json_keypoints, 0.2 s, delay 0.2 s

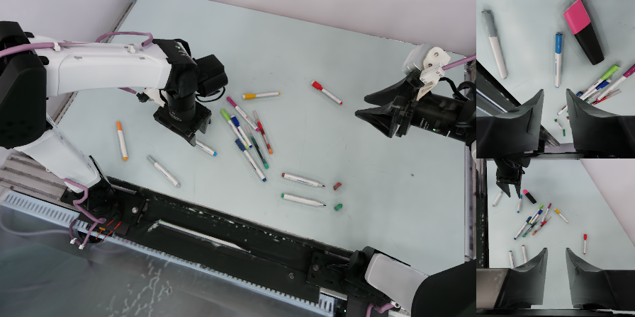R 293 -207 247, 32 90 -30, 94 -29 15, 34. L 215 140 71, 4 17 -99, 96 -26 -1, 38. Camera -80 -67 712, 38 12 -92, 30 -96 0
{"right": {"points": [253.9, -314.5, 282.6, 267.4, -199.0, 242.8, 318.0, -214.5, 251.0]}, "left": {"points": [210.4, 120.7, 189.6, 243.1, 132.8, 71.1, 186.8, 148.2, 71.5]}}

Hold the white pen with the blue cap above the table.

{"right": {"points": [253.8, -314.6, 282.3, 266.8, -198.9, 242.4, 318.4, -214.7, 250.7]}, "left": {"points": [212.9, 116.2, 169.6, 246.2, 128.2, 51.2, 188.7, 143.8, 51.6]}}
